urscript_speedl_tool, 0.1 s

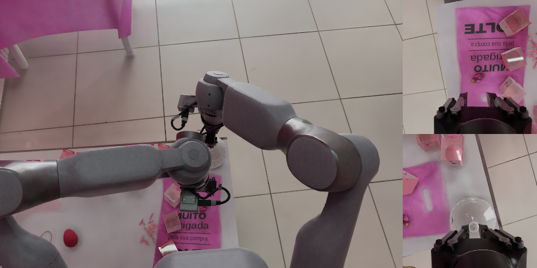R 24 1015 460, -1 100 -1, 18 1 98, 17. L -5 977 287, 9 100 5, -99 8 6, 33. Camera 1116, -1 90 44, 100 1 0

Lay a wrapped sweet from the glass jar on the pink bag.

speedl(in_tool([0.005, 0.002, -0.004, 0.00, 0.00, 0.00]), a=5) # right
rq_move(255) # right
speedl(in_tool([0.000, 0.000, 0.000, 0.00, 0.00, 0.00]), a=5) # left
rq_move(157) # left
